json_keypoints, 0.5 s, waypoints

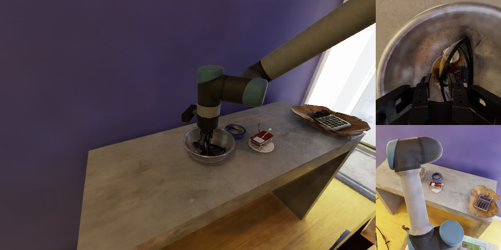R 502 482 46, -1 0 -100, 63 -78 0, 26. Camera 120 759 452, 75 -39 -54, -47 -88 -2
{"arm": {"points": [502.3, 482.1, 166.5, 487.3, 499.8, 46.5, 516.0, 464.4, 46.4]}}

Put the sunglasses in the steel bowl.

{"arm": {"points": [501.8, 481.6, 219.4, 486.8, 499.3, 99.4, 515.5, 463.8, 99.3]}}
